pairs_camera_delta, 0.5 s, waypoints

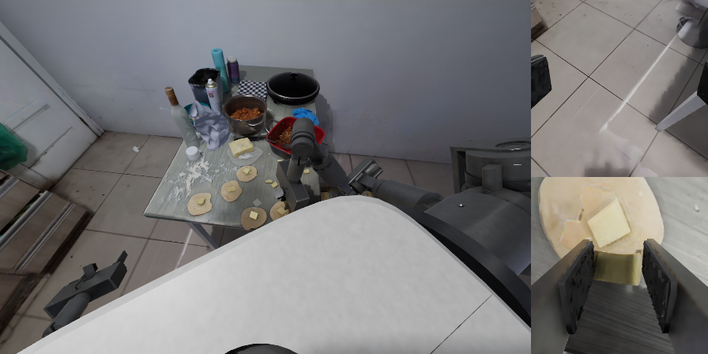R 82 106 728, -5 58 82, -31 -78 54, 30. L -586 318 678, -34 -18 92, 89 -37 26, 94. Base. Head -27 55. Camera 715, 0 -57 -82

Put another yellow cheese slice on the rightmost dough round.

R: position x=+13 y=+9 z=+0 rotation rx=-0.9 ry=+1.6 rz=+0.6 grip=-5 | L: position x=+0 y=+0 z=+0 rotation rx=+0.1 ry=+0.0 rz=+0.0 | base forward=+0 left=+0 turn_left=+0.0 | head pan=+0.2 tilt=-0.1
